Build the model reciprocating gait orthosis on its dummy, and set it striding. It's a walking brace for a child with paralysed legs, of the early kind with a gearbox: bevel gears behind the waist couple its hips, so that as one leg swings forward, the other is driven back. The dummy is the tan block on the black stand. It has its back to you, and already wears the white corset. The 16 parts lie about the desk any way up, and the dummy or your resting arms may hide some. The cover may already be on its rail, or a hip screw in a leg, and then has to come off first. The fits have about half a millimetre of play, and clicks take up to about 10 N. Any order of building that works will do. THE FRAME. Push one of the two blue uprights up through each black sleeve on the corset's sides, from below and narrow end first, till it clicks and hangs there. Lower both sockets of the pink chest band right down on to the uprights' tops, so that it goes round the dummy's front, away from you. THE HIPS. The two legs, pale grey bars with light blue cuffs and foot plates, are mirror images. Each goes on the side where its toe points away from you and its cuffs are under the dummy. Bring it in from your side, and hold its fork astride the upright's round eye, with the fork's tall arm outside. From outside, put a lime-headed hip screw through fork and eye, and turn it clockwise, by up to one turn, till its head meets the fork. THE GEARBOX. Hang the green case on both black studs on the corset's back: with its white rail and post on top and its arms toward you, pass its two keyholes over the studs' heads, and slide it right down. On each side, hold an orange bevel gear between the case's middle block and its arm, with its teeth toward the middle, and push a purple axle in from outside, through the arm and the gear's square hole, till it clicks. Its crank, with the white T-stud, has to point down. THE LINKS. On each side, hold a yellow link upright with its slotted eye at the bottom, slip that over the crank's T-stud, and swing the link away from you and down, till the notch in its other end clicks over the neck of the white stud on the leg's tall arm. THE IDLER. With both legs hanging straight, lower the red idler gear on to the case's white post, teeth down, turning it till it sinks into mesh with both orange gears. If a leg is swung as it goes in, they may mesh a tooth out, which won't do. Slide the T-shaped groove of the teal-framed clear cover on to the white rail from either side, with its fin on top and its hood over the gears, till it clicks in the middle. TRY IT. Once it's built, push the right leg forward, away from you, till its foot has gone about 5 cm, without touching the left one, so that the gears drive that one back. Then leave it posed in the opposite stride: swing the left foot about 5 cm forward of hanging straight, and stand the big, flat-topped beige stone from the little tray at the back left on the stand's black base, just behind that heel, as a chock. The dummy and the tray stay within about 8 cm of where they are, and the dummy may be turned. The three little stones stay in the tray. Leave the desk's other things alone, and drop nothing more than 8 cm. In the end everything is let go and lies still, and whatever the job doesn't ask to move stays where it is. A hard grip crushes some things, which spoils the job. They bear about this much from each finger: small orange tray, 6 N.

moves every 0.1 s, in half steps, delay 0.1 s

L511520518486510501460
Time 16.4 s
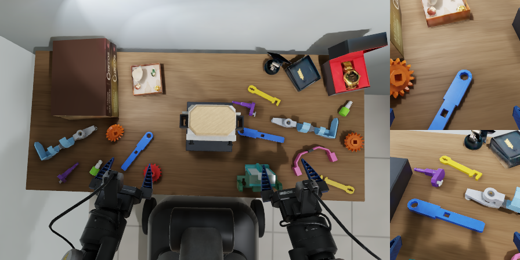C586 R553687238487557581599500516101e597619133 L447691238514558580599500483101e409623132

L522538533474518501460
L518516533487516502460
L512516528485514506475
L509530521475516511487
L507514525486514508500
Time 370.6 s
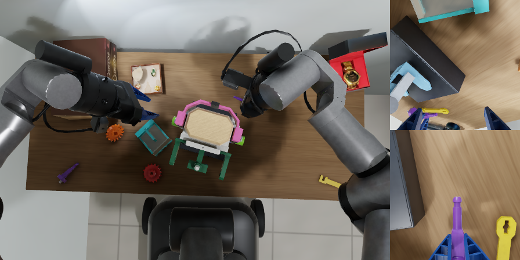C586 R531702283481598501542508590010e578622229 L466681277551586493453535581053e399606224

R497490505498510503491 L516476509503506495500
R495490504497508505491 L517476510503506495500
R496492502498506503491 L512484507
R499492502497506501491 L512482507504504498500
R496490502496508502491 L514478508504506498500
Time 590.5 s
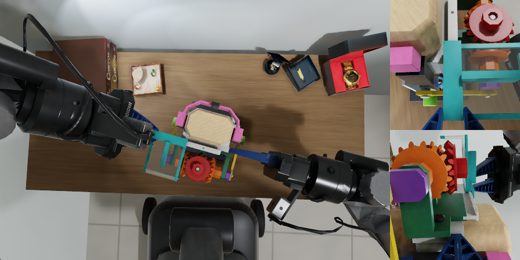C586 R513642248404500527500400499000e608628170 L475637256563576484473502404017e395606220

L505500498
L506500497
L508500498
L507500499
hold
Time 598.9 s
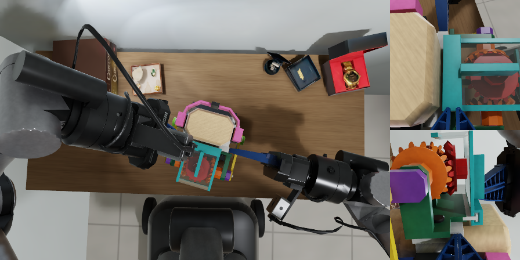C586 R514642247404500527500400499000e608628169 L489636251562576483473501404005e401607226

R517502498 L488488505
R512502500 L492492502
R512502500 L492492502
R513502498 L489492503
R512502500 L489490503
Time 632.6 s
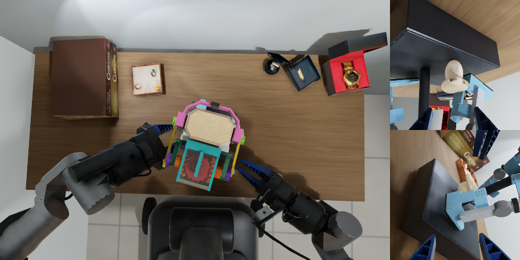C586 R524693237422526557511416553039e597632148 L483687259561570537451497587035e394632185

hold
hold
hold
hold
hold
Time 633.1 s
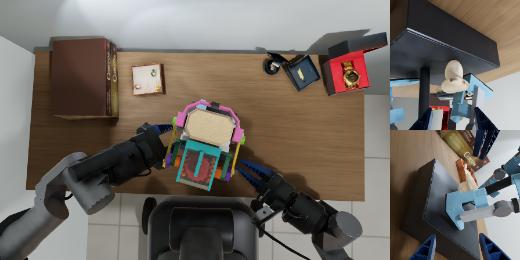C586 R524693237422526557511416553039e597632148 L483687259561570537451497587035e394632185

hold
hold
hold
hold
hold
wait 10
done
